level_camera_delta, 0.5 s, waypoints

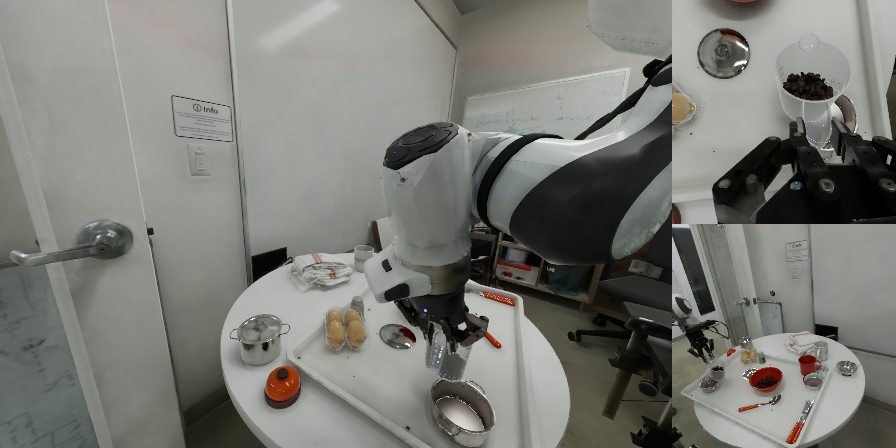R 183 284 333, 30 91 29, 77 -5 -64, 25. Camera 436, 1 24 97, 100 -2 0

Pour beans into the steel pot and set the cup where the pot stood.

R510462428438484550475
